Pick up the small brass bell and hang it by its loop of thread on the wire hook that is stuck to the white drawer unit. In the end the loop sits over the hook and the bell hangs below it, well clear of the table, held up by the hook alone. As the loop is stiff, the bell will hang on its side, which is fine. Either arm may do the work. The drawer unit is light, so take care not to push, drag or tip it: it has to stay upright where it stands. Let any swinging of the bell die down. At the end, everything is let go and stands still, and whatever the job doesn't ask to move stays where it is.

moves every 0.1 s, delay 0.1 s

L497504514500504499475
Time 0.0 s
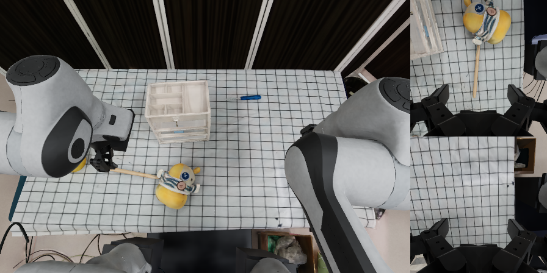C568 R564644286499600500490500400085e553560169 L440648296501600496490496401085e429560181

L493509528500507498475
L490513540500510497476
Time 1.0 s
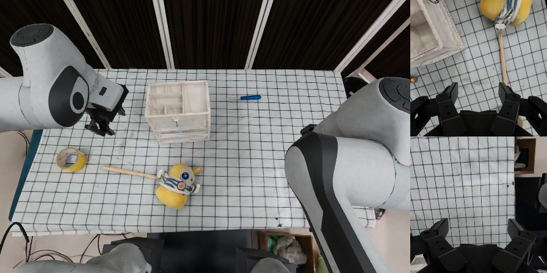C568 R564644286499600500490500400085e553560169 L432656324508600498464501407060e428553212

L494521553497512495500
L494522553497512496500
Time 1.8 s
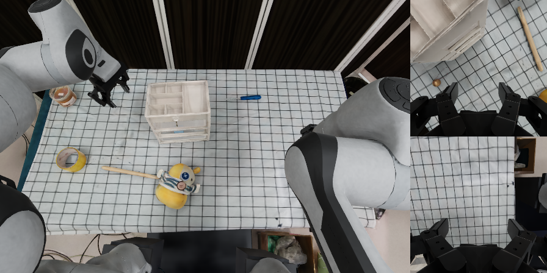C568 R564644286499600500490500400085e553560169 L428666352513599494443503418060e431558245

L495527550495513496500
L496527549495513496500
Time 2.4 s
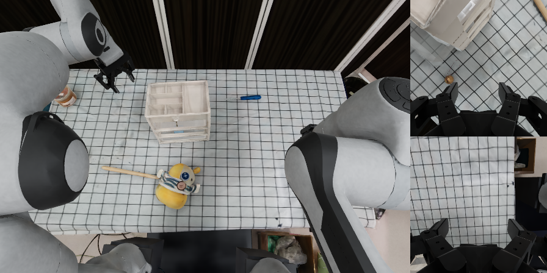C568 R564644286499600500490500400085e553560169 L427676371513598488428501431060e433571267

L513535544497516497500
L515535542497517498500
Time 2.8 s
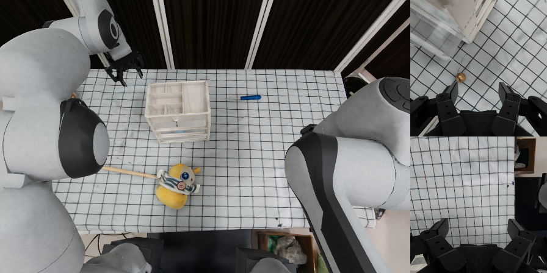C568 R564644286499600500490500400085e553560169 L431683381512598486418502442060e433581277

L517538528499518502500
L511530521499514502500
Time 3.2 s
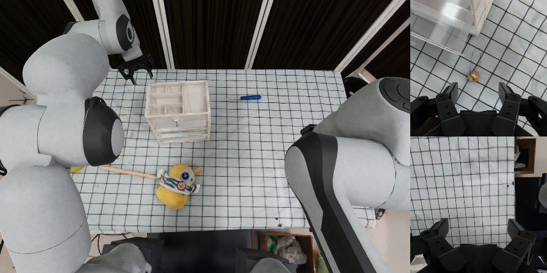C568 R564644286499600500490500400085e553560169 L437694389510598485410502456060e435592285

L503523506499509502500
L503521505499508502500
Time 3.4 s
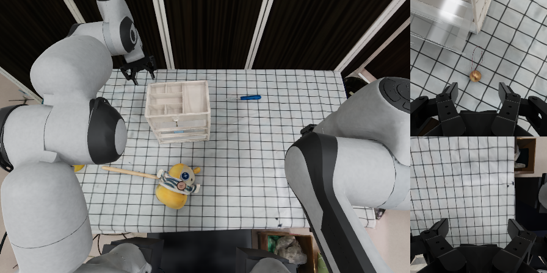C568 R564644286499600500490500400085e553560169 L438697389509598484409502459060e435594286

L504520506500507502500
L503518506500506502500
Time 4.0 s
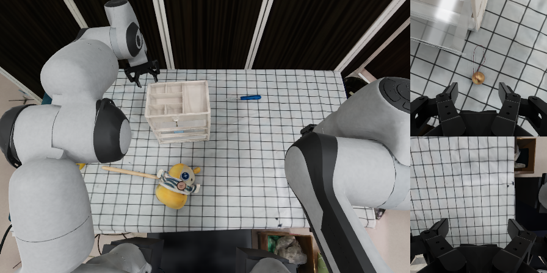C568 R564644286499600500490500400085e553560169 L440702390508598483406502465060e436597288

L500513505500504502500
L500511505500503502500
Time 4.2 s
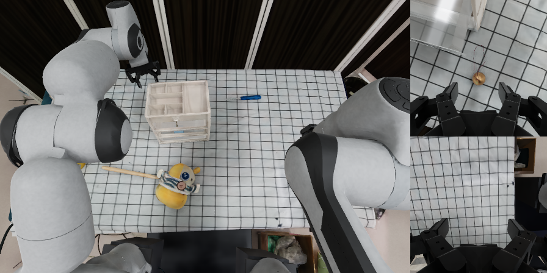C568 R564644286499600500490500400085e553560169 L440703390508598483406501466060e436597288

L499509505500503502500
L499508505500503502500
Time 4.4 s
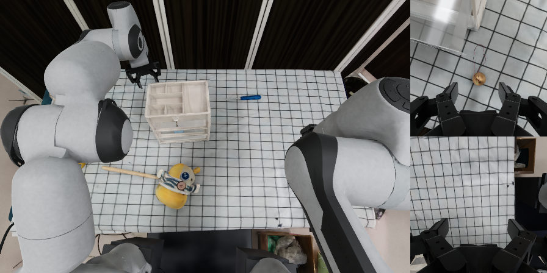C568 R564644286499600500490500400085e553560169 L440703390507598483406501466060e436598288

L499507504500503502500
L499507504
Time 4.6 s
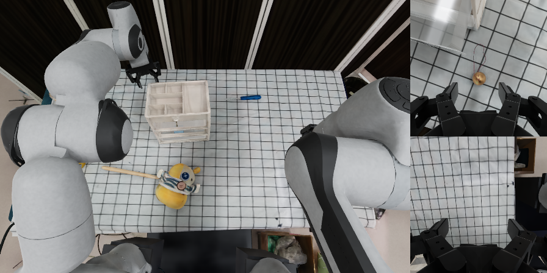C568 R564644286499600500490500400085e553560169 L440703390507598483406501467060e436598288

L500507503
L500505503
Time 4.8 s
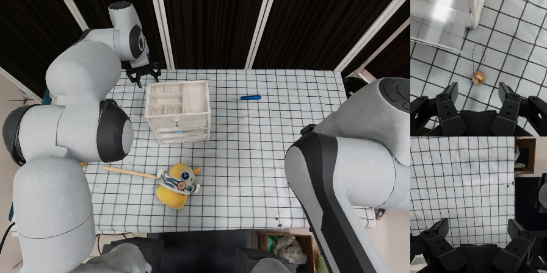C568 R564644286499600500490500400085e553560169 L440704391506598483405500468060e436599289

L500503501
hold
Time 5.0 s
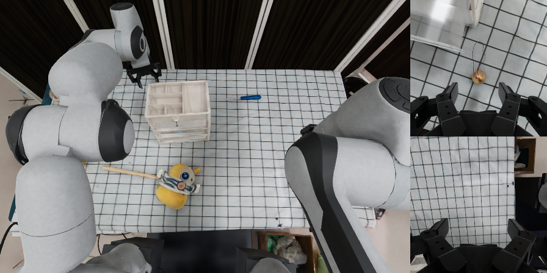C568 R564644286499600500490500400085e553560169 L440705391505598483405500469060e437600289

hold
L500497499
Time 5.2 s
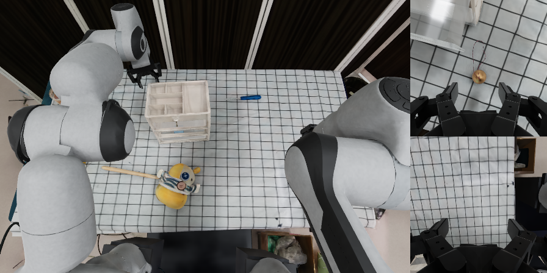C568 R564644286499600500490500400085e553560169 L440706391505598483405500469060e437600289

L500498499
L500498498
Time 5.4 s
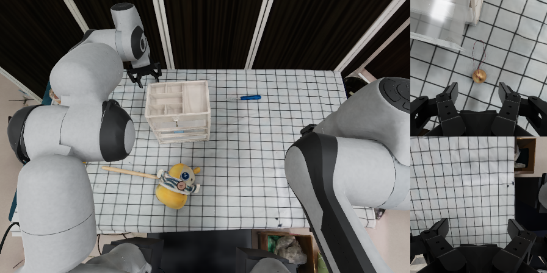C568 R564644286499600500490500400085e553560169 L440705392505599484405500469060e437600289

L500499497
L500499497
L500499497
L500499497
L500499497
L500499498
L500499498
L500499499
L500499499
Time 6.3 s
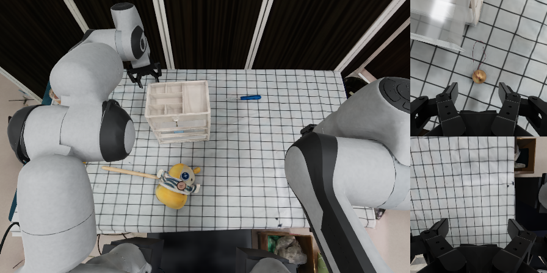C568 R564644286499600500490500400085e553560169 L440705391505598483405500469060e437600289

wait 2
L500507496
L500515493
L501515493
L501519495501499500500
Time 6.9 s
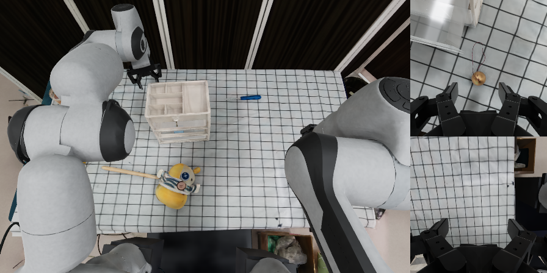C568 R564644286499600500490500400085e553560169 L440707390505598482405499469060e437600289

L501519497
L501519499
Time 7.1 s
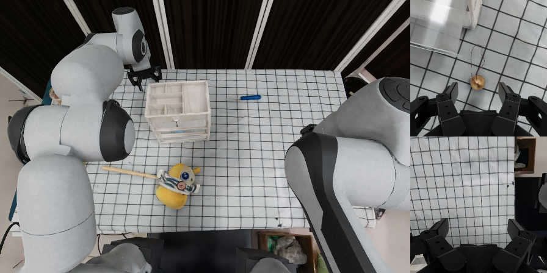C568 R564644286499600500490500400085e553560169 L440709389505598481405499469060e437600289

L501516500
L501515501502499500486
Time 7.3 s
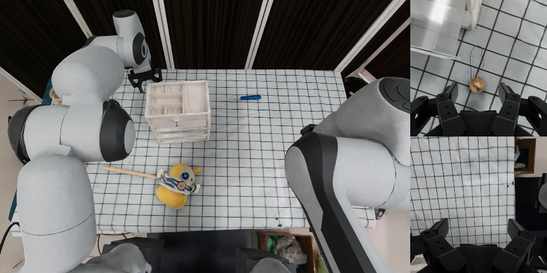C568 R564644286499600500490500400085e553560169 L440711388505598481405499469060e437600289

L501515502502499500486
L501516503502499500487
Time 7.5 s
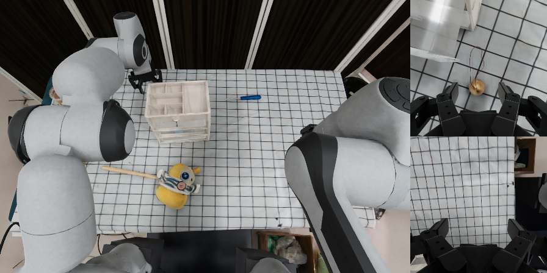C568 R564644286499600500490500400085e553560169 L440712387505598481405499469046e437600290

L501515504
L502516504
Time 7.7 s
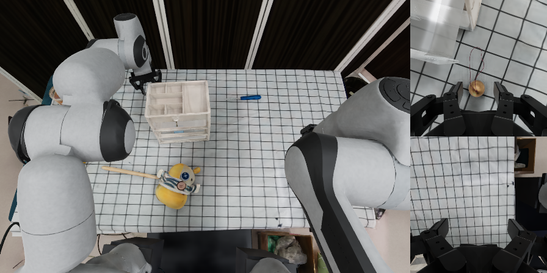C568 R564644286499600500490500400085e553560169 L440713387505598481405499469046e437601290

L502517504
L501515504
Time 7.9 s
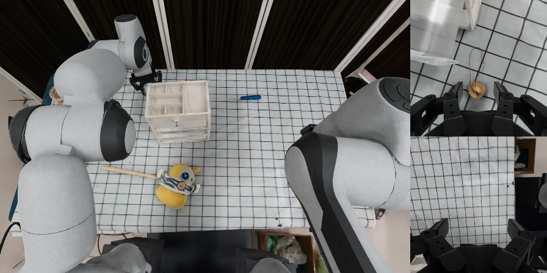C568 R564644286499600500490500400085e553560169 L440714387505598481405499469046e437601290

L501513504
L501510505
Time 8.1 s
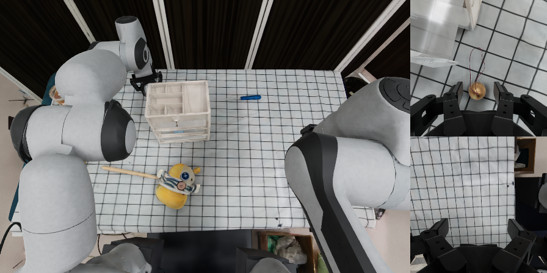C568 R564644286499600500490500400085e553560169 L440715387505598481405499469046e437601290

L501509505
L501508505
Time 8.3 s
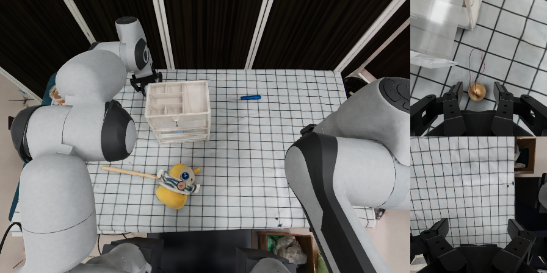C568 R564644286499600500490500400085e553560169 L440715387505598481405499469046e437601290

L500508505
L500507504
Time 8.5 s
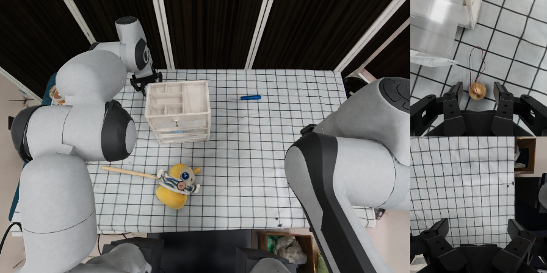C568 R564644286499600500490500400085e553560169 L440716387505598482405499469046e437602290

L501506502
L501503501
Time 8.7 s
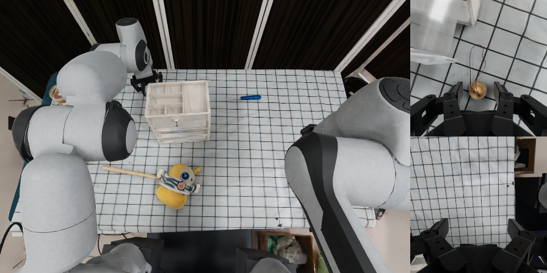C568 R564644286499600500490500400085e553560169 L440717388505598483405499469046e437602290

hold
hold
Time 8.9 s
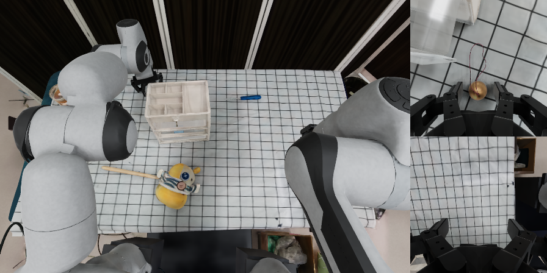C568 R564644286499600500490500400085e553560169 L440718388505598483405499469046e437603290

L501498501
L501498501
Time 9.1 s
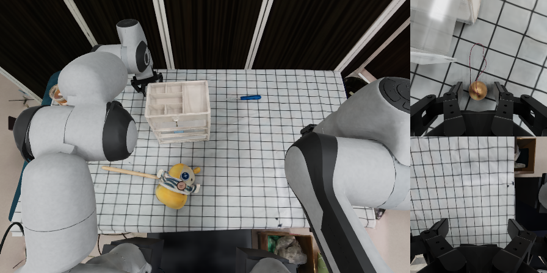C568 R564644286499600500490500400085e553560169 L440718388505598483405499468046e437603290

L501498501
hold
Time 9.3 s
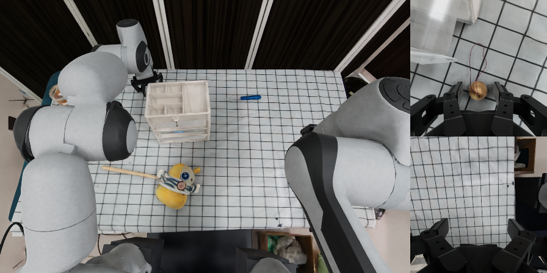C568 R564644286499600500490500400085e553560169 L440717388505598483405499468046e437603290

hold
hold
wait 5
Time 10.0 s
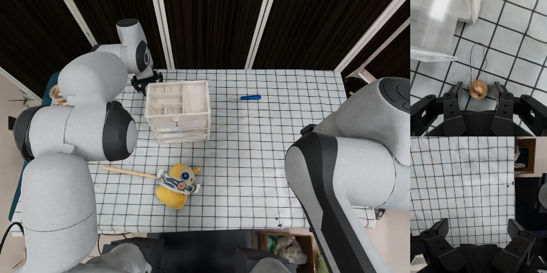C568 R564644286499600500490500400085e553560169 L440717388505598483405499468046e437603290

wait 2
L500500499500500499460
L500500499500500499460
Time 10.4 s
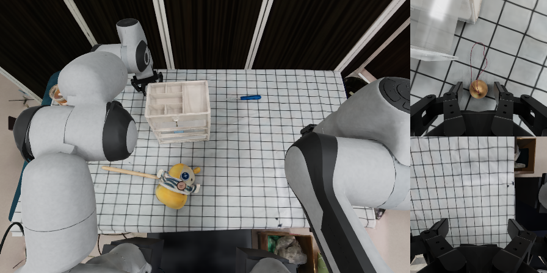C568 R564644286499600500490500400085e553560169 L440717388505598483405500468045e437603290

L500500499500500500460
L499500499500500500471
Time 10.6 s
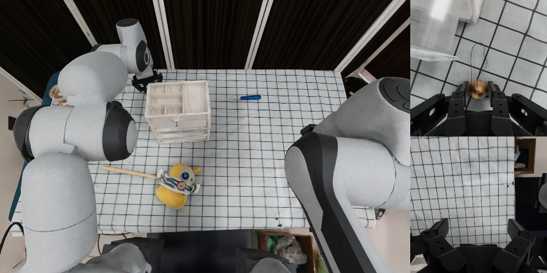C568 R564644286499600500490500400085e553560169 L441717388505598484405500468026e437603290

L499500498500500500474
L499500498500500500474
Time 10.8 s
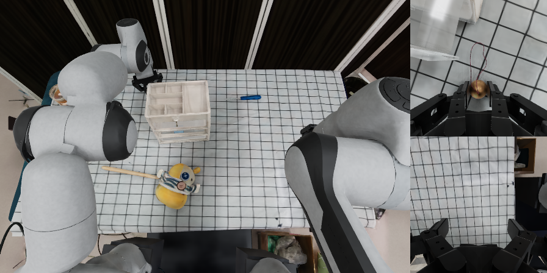C568 R564644286499600500490500400085e553560169 L441717388505598484405500468026e437602290

L499500498500500500474
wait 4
L493488499500497500490
L487476499500494500490
L477458498500487499490
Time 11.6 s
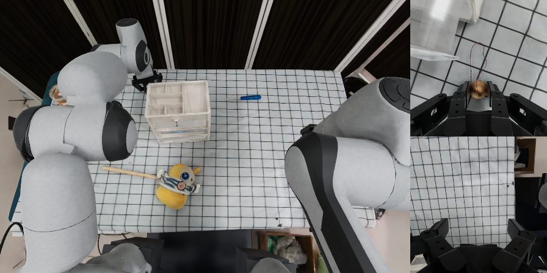C568 R564644286499600500490500400085e553560169 L440716388506599484406500467026e437602290

L468444495499481499490
L465439492498476498490
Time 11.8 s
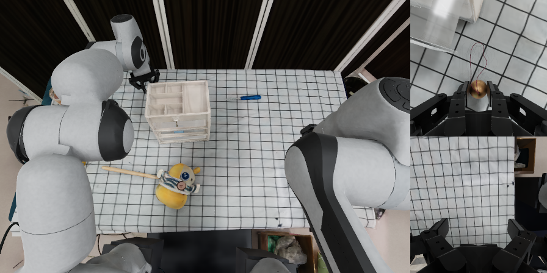C568 R564644286499600500490500400085e553560169 L436709389508599485409501458026e435598289

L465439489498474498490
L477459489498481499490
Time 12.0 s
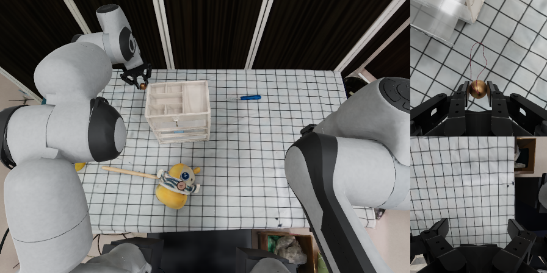C568 R564644286499600500490500400085e553560169 L432702389510598486414502449022e433595287

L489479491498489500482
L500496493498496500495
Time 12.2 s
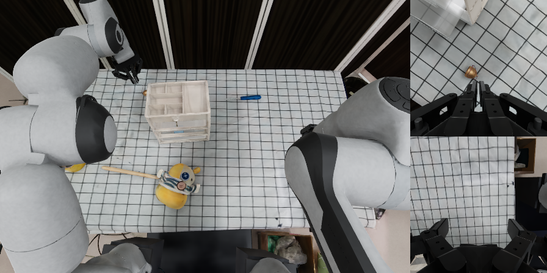C568 R564644286499600500490500400085e553560169 L426693388513598487420502440001e431590284

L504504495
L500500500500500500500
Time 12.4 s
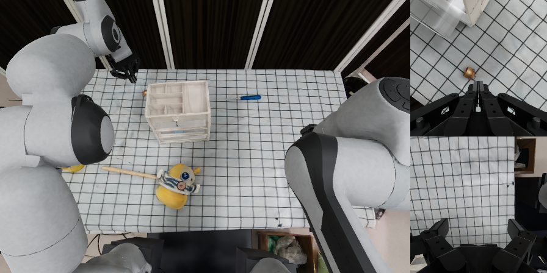C568 R564644286499600500490500400085e553560169 L426693387513598487420502439001e431589283

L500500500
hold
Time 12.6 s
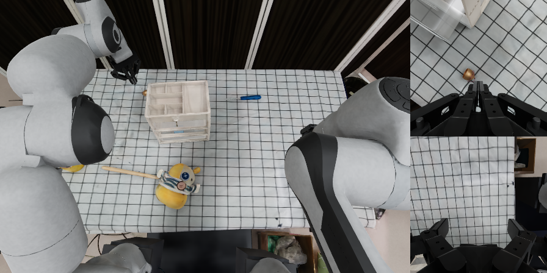C568 R564644287499600500490500400085e553560169 L427693387513598486421502439001e431589283

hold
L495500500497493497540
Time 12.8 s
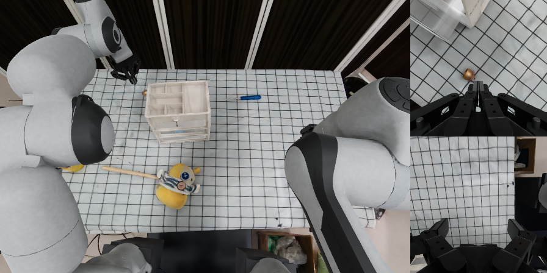C568 R564644287499600500490500400085e553560169 L427693387513598486421502439001e431589283

L491500500493487494540
L486502499489482491540
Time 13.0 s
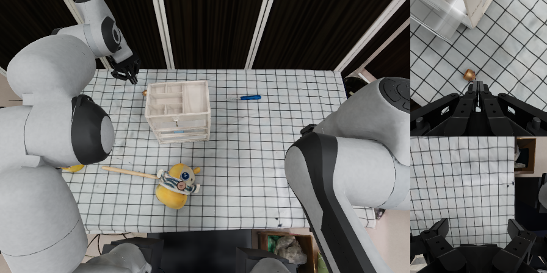C568 R564644287499600500490500400085e553560169 L427693386516597485424503435015e430589284

L483503503488480490540
L483507508489479489533
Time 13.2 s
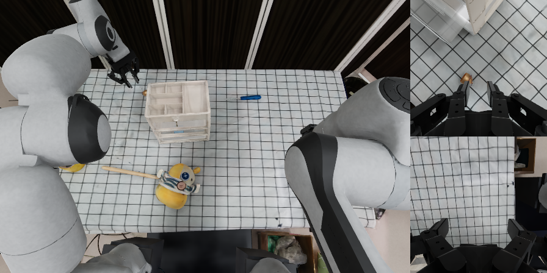C568 R564644287499600500490500400085e553560169 L426693384522596482429502429033e428590284

L486511510490479488520
L490513510490479487508
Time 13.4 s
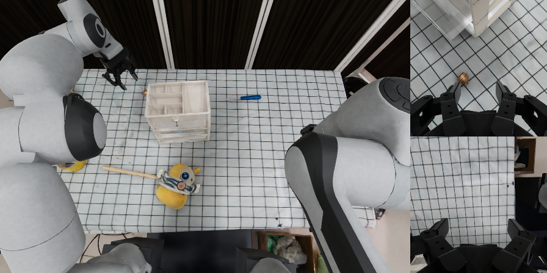C568 R564644287499600500490500400085e553560169 L423693383529593479438502421056e425592285

L493513510491479487500
L495512510492479486500
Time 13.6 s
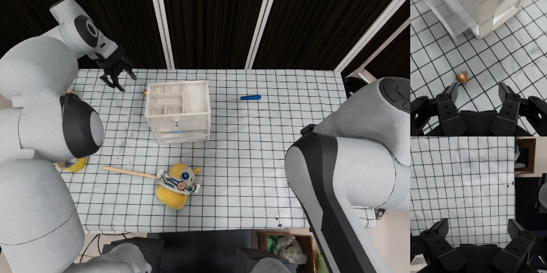C568 R564644287499600500490500400085e553560169 L422695383540589479450502413060e421596287

L496511509492479485500
L498510508493479484500
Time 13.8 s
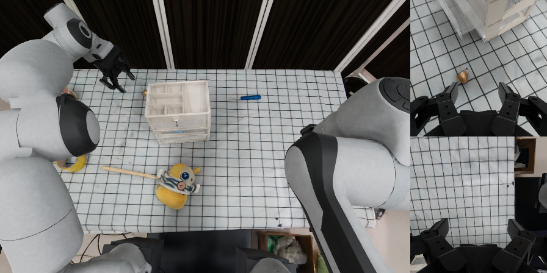C568 R564644287499600500490500400085e553560169 L421696384546586480458502409060e419598287

L498510508494479484500
L499511507495479484500
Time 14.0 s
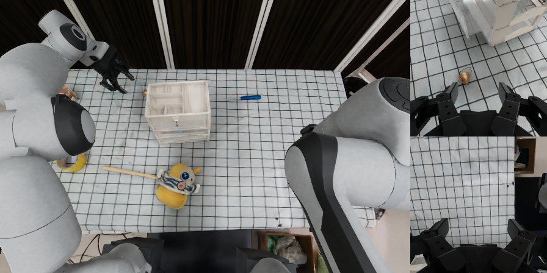C568 R564644287499600500490500400085e553560169 L421697384557580484472501404060e415600288

L500513505496479484500
L502515504497479484500
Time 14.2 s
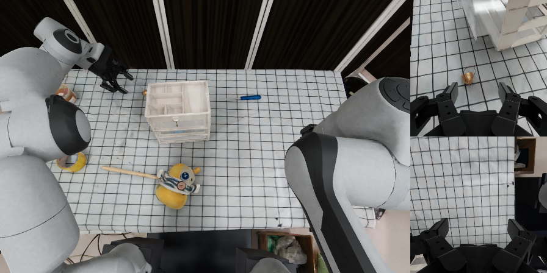C568 R564644287499600500490500400085e553560169 L421699385566575489483501402060e412601287

L503517504498478484500
L505520504499478484500
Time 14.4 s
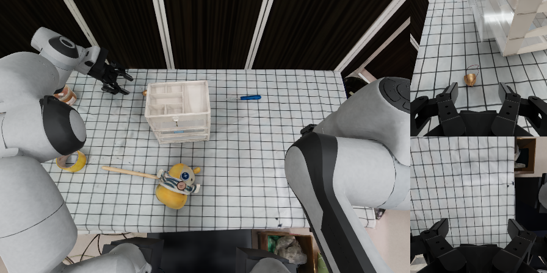C568 R564644287499600500490500400085e553560169 L421701385572569496494501400060e410601287

L507523503499478484500
L511523503500482487500
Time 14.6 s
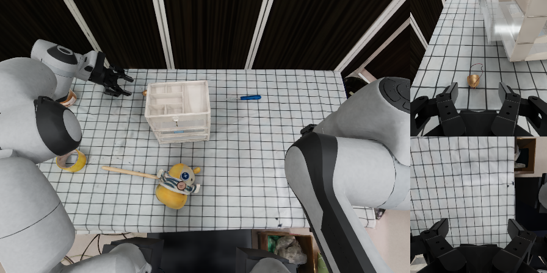C568 R564644287499600500490500400085e553560169 L422703386578562505506500400060e408601286

L512521503501487490500
L512518504502492493500
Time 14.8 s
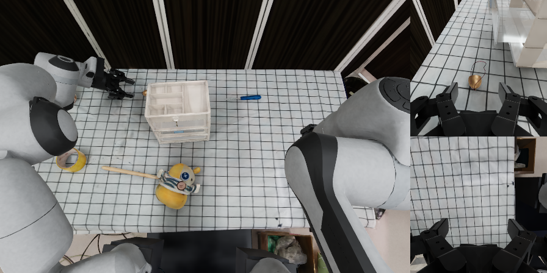C568 R564644287499600500490500400085e553560169 L424707385581558511515498401060e407602286

L510514506503495495500
L506511506503497497500
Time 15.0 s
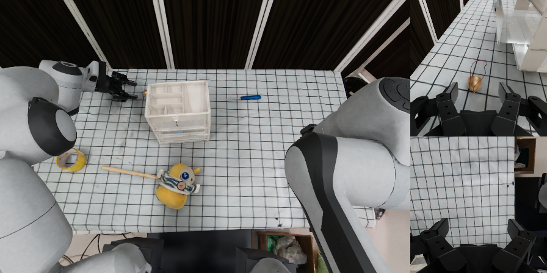C568 R564644287499600500490500400085e553560169 L426708385582556513518498402060e406602286

L504509506503498498500
L504509506503499498500
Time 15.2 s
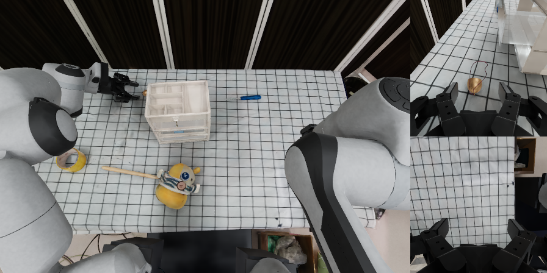C568 R564644287499600500490500400085e553560169 L427710386582555515519497402060e407602286

L504509506503499499500
L505510506503499499500
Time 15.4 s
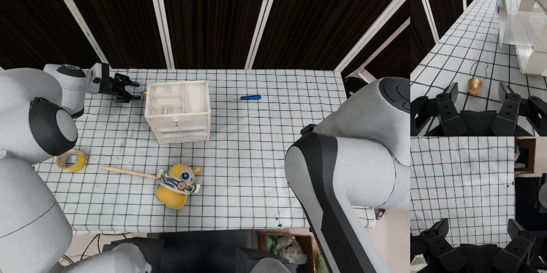C568 R564644287499600500490500400085e553560169 L428710386582555515520497402060e407602286

L505510506503500499500
L503509505503500499500
